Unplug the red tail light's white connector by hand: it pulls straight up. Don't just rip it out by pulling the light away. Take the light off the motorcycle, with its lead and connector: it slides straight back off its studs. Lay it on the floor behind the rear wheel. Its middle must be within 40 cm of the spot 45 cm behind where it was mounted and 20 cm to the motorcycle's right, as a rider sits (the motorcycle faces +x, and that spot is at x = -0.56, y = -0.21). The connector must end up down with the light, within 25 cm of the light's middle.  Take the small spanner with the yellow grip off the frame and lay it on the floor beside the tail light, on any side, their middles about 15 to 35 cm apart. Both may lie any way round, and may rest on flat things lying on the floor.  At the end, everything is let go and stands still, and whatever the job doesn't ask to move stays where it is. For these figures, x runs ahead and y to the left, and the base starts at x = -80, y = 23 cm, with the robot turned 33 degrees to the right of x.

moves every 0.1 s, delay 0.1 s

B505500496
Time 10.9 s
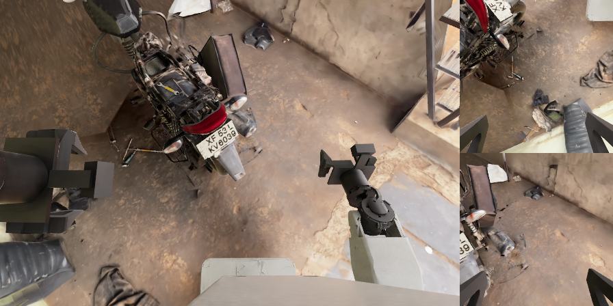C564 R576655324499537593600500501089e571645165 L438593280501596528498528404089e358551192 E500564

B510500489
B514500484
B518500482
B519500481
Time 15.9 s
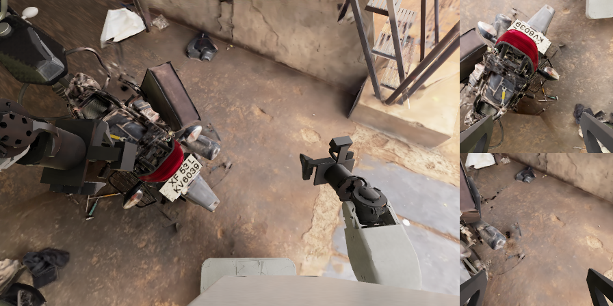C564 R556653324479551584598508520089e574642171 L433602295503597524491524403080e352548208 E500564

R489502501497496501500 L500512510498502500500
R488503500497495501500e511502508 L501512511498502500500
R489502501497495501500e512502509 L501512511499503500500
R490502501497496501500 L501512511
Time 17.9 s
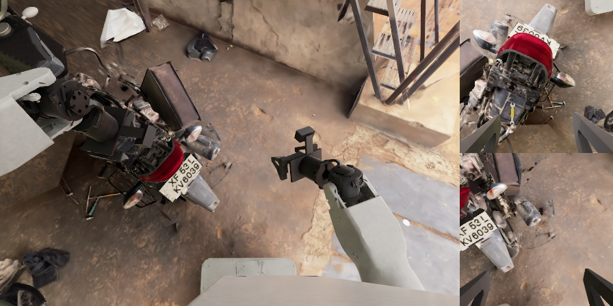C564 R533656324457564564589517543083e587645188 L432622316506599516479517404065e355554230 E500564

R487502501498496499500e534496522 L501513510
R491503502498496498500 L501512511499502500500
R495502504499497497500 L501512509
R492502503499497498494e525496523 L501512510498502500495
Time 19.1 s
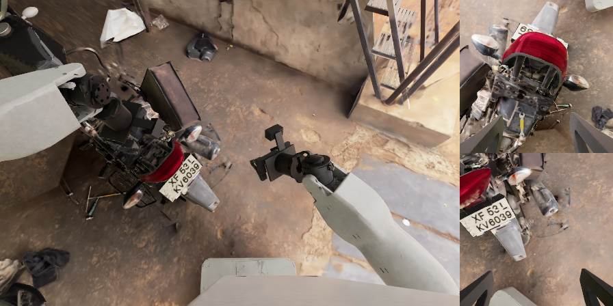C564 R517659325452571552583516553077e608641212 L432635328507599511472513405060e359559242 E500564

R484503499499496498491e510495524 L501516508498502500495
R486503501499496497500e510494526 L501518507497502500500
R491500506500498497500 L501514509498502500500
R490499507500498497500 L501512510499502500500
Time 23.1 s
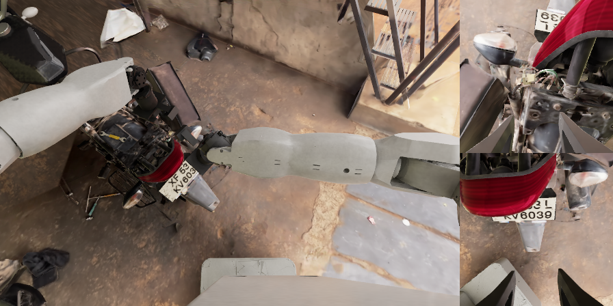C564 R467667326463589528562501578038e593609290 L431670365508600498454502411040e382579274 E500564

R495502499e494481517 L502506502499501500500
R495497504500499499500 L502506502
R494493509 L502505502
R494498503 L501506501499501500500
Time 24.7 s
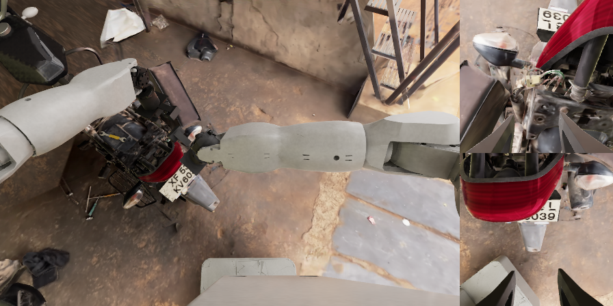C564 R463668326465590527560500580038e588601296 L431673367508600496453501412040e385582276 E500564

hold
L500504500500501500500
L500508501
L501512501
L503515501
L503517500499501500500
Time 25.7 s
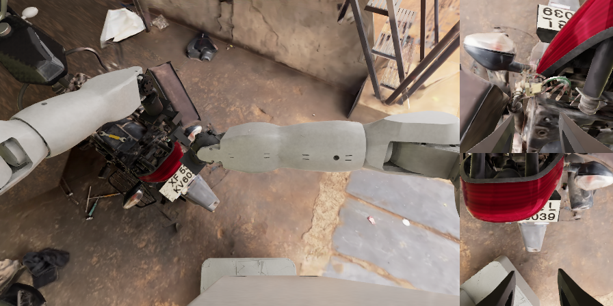C564 R463668326465590527560500580038e588601296 L431682368508600495451500413040e388585278 E500564

L502516501
L502514501
L504512501
L502508501
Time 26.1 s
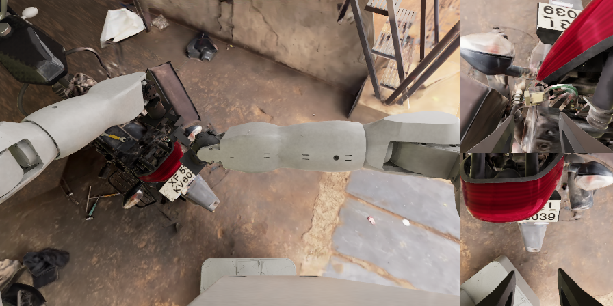C564 R463668326465590527560500580038e588601296 L431688368508600495451500413040e391588279 E500564

L502508500500501499500
L502508500
L501509501
L502509500
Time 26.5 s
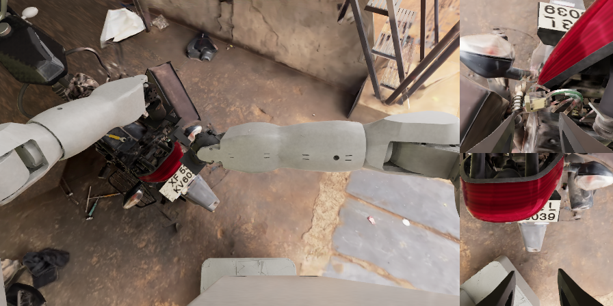C564 R463668326465590527560500580038e588601296 L431691368509600495450500413040e392589279 E500564

L502508500
L502507501
L501506501
L502506501
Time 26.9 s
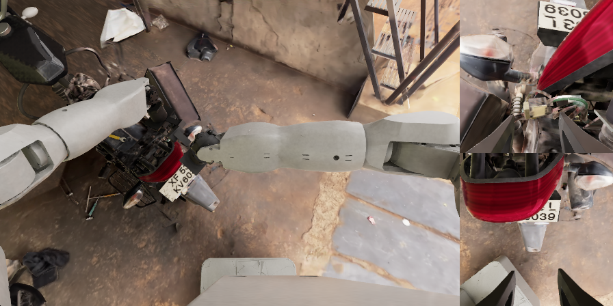C564 R463668326465590527560500580038e588601296 L432693368509600495450500413040e393590279 E500564

L502505500
L502506500
L501506500
L501506500
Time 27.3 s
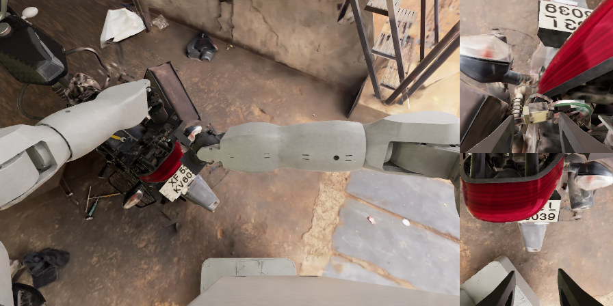C564 R463668326465590527560500580038e588601296 L432695368509600495450500413040e394591280 E500564

L502506500
L502504500
L502504501
L501504501
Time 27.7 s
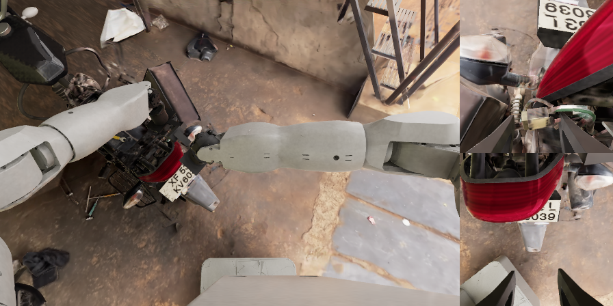C564 R463668326465590527560500580038e588601296 L432697368509599495450500413040e395592280 E500564

L501505501e504507498
L502505500e503507498
L502505498500500500460
L502502499500500500460
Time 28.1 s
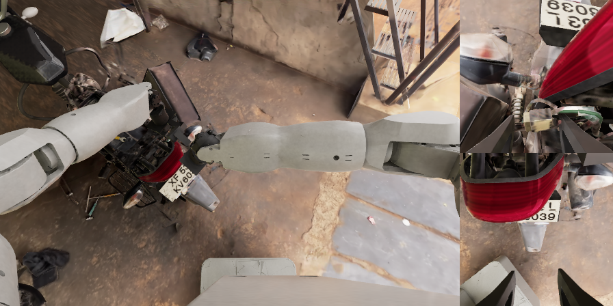C564 R463668326465590527560500580038e588601296 L431698368508600496450500413033e396594279 E500564

L502500500500500500475
L499500498499500501485
L499500498499500501485
L499500498499500500485
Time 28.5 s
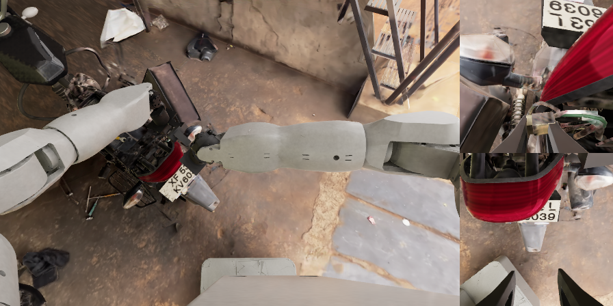C564 R463668326465590527560500580038e588601296 L432699369509600497450501413016e396594279 E500564

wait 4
L500499499
L500497499
L501491499
L502487500
L503482500
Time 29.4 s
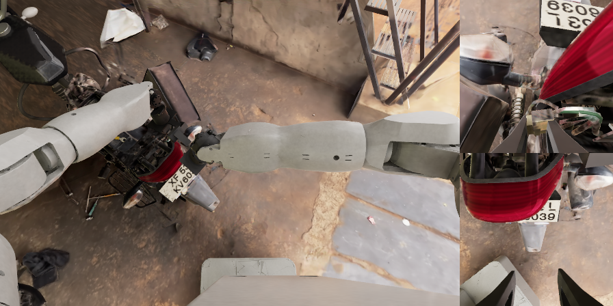C564 R463668326465590527560500580038e588601296 L432697368508600495449499414016e396593279 E500564

L501480505
L497484502
L495490499
L496495498
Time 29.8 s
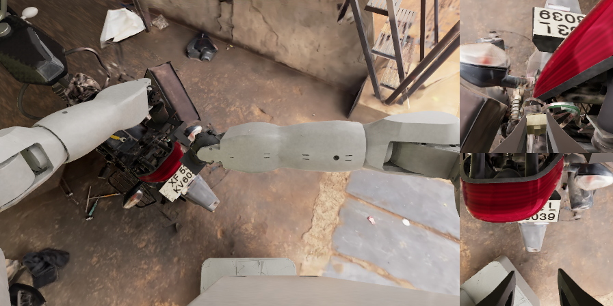C564 R463668326465590527560500580038e588601296 L433692366508599493448498414016e393591278 E500564

L497500498
L498503498
L498504496
L498505495
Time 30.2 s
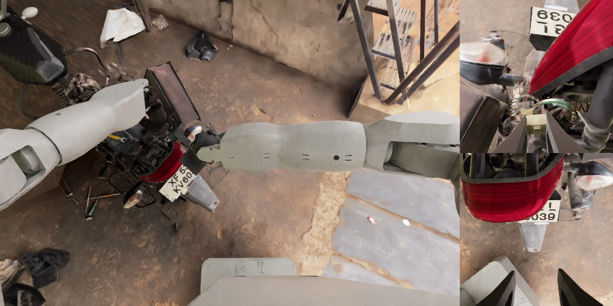C564 R463668326465590527560500580038e588601296 L432691364508599494449499414016e390590276 E500564

L497505497
L498506499
L499506501
L499506501
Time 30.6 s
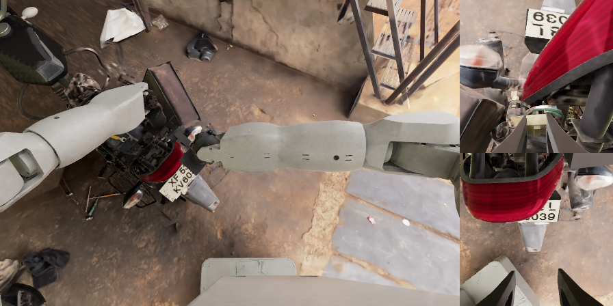C564 R463668326465590527560500580038e588601296 L432693362509599494449500414016e389591275 E500564

L500506502
L500506502
L500507502
L500507502
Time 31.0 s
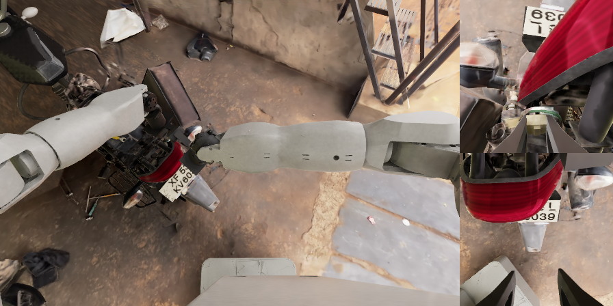C564 R463668326465590527560500580038e588601296 L431694362509599494450499414016e389591275 E500564

L500506502
L502506502
L502506502
L501507502
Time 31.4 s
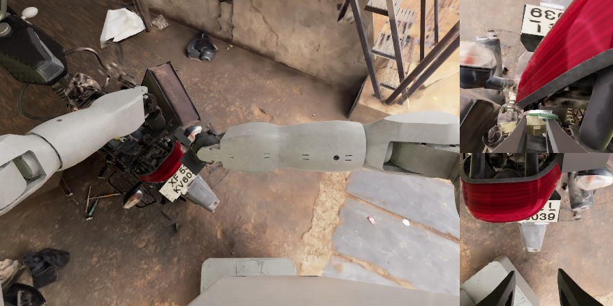C564 R463668326465590527560500580038e588601296 L430696361509599494450499414016e390592275 E500564

L501507502
L501505503
L501503502
L501502503
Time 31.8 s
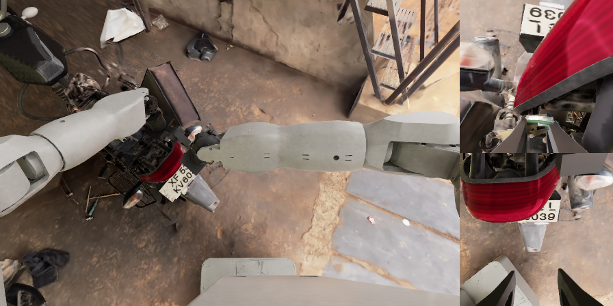C564 R463668326465590527560500580038e588601296 L430698361508599494450499414016e391593275 E500564

L501501503
L501501503
L501501503
L501501502
hold
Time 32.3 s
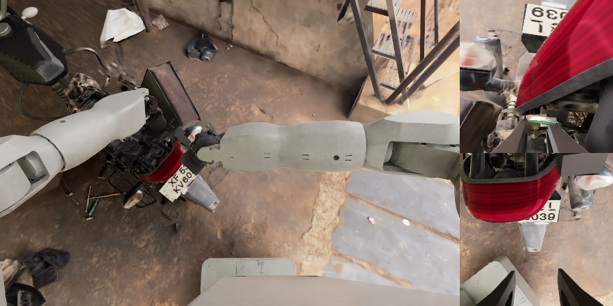C564 R463668326465590527560500580038e588601296 L430698362509599495450500414016e391593275 E500564

hold
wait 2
L500499500500500500514
L500499500500500500512
L500499500500500500510
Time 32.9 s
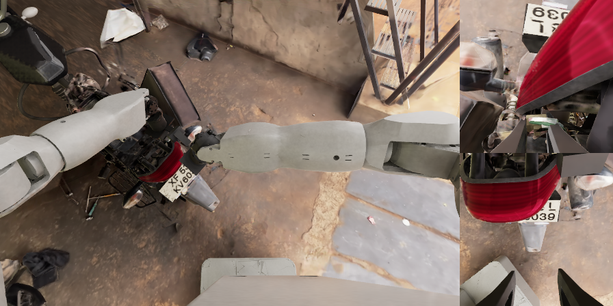C564 R463668326465590527560500580038e588601296 L431698362509599495450501414021e391593275 E500564

L500498500
L499492501
Re500495504 L499487502
Re500495504 L500485502
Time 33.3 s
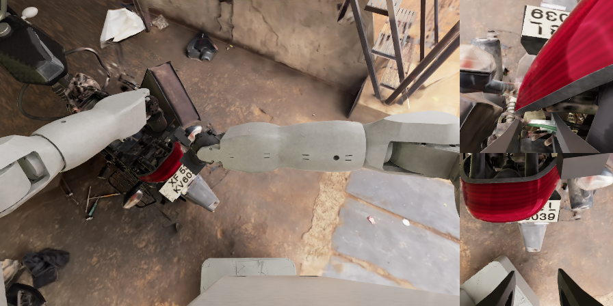C564 R463668326465590527561500580038e588601297 L431698361509599494449500414026e391593275 E500564

L495483504
L492482505
R501501498 L492482504
L493482504
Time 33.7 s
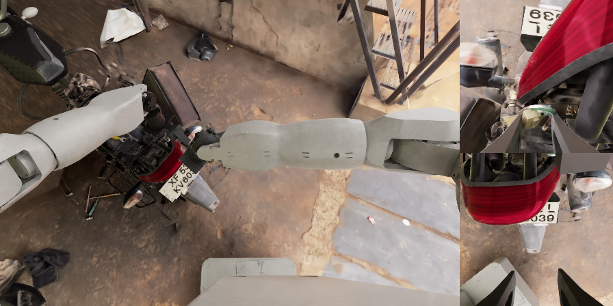C564 R463667327465590527561500580038e588600297 L430693361508600494449499414026e388590275 E500564

L494482504
L494482504
L496486504
R500501500499499500500 L493488504
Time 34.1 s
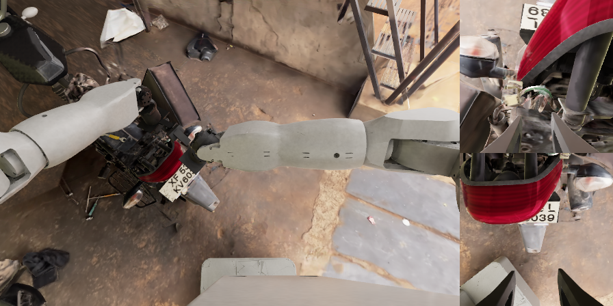C564 R463667326465590527561500579038e588600297 L428687362508600494449499414026e386588274 E500564

R499500501 L490490503
L487488503
R500500502 L485487503
R499500501 L486487504
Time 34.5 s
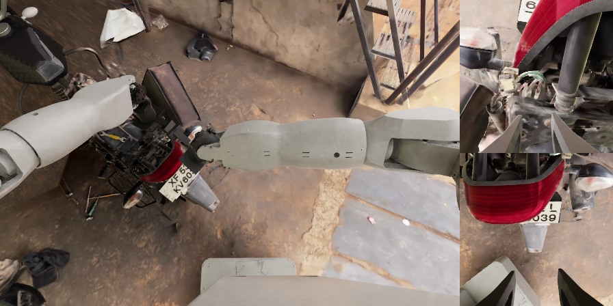C564 R463667326464590526560501580038e588600298 L424684362508600494449499414026e384586273 E500564

R499500502 L487488504
R499500501 L488488504501499500500
R499500501 L491490503
R496501502 L489493504
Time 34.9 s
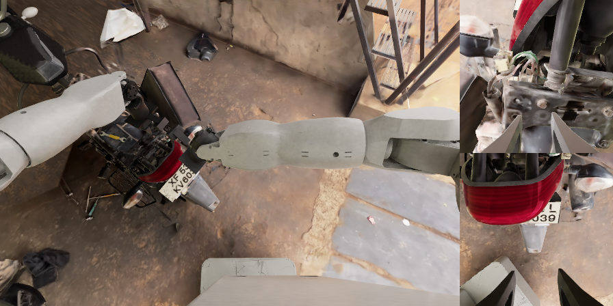C564 R463667327464590526560501580038e587600298 L419681363508600495450499414026e382584272 E500564

R494501504 L487496504501498500500
R492501505500500499500 L485497505
R492501505 L483498505501498501500
R491501505 L483498505501498501500
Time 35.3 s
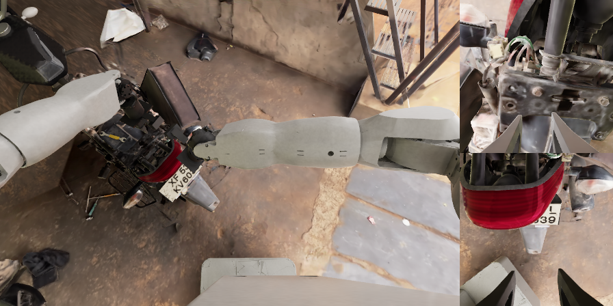C564 R461668328465590526560500580038e585600298 L415681363507600495451499413026e381583271 E500564

R492501504499500499500 L485497505501498500500
R493501504 L485497505502498500500
R494500504 L487497505
R492500505 L487498505501498500500
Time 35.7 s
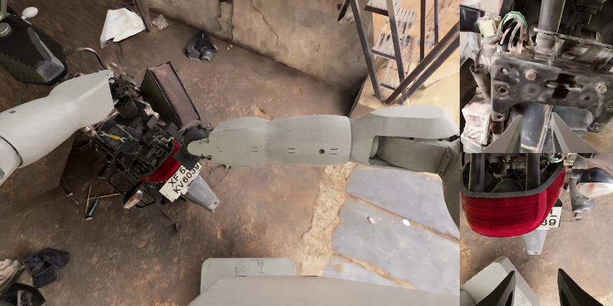C564 R458669329466591525560500580038e581600299 L409681364506600496453499412026e381583270 E500564

R490502507499500499500 L486499505501498501500
R487502509 L485499506
R485500508 L486500506501498500500
R486499508500500500500 L486500505501497500500
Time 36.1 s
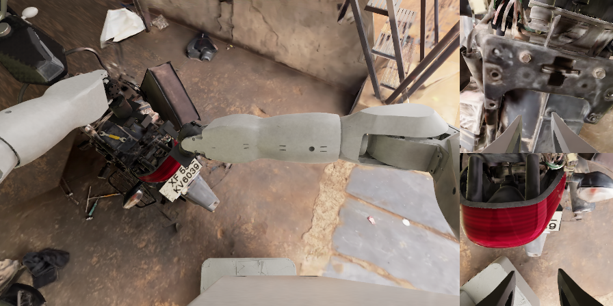C564 R454670332468592524560500580038e577599300 L403681365505600496456499410026e380583270 E500564

R487500508499500499500 L486500505
R488501509 L486500505502498500500
R488500508 L488500505
R487500507500500499500 L488500505501498501506
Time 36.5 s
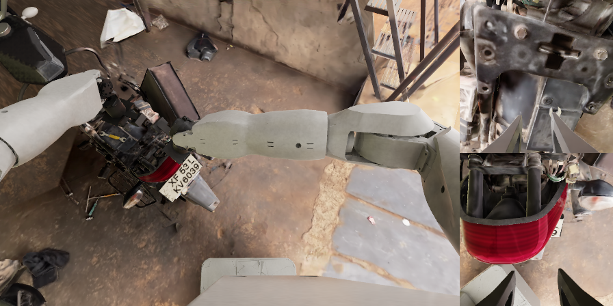C564 R450671335468592523560501580038e571599301 L398682367504600498458500409026e380583270 E500564

R487501508 L487501504501498501506
R486501508499500499500 L486502504
R486501507 L486501504501498500500
R487501509 L485502504501497501500
